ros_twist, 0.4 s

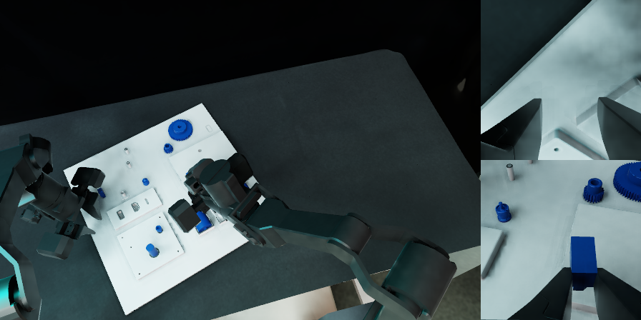R 380 24 84, 72 43 -55, 51 -86 0, 9. L 352 256 42, -12 -23 -96, 89 -45 0, 28. Camera 20 -1 807, 47 -10 -88, -23 -97 -2

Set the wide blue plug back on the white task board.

right_twist: {linear: {x: 0.313, y: -0.112, z: -0.064}, angular: {x: -0.02, y: -0.01, z: -0.33}}
right_gripper: {position: 0.000}
left_twist: {linear: {x: 0.000, y: 0.000, z: 0.000}, angular: {x: 0.00, y: 0.00, z: 0.00}}
left_gripper: {position: 0.028}
